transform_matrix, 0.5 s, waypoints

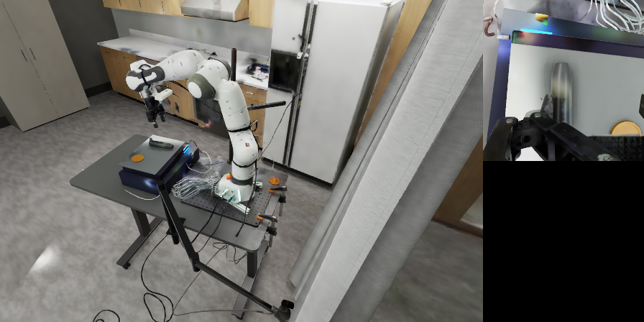R -65 -534 308, 8 25 -97, 98 18 12, 87. Camera 932 363 1027, -73 -29 -61, -37 93 0
matrix: -0.202 0.976 0.077 -0.065 0.953 0.178 0.246 -0.534 0.227 0.123 -0.966 0.308; gripper: 0.087

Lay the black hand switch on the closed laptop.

matrix: -0.200 0.977 0.072 -0.066 0.953 0.177 0.247 -0.537 0.229 0.118 -0.966 0.309; gripper: 0.088
